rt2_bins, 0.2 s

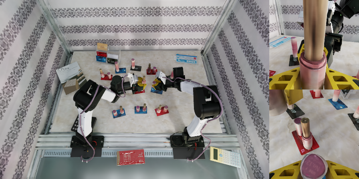R 360 -120 96, 27 84 -48, 95 -30 1, 24. L 336 -50 147, 21 -98 -1, -98 -21 0, 24. Camera -174 0 957, 50 1 -87, 0 -100 -2

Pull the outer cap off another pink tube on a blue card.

0 125 128 111 127 135 129 255 128 128 128 128 128 128 255
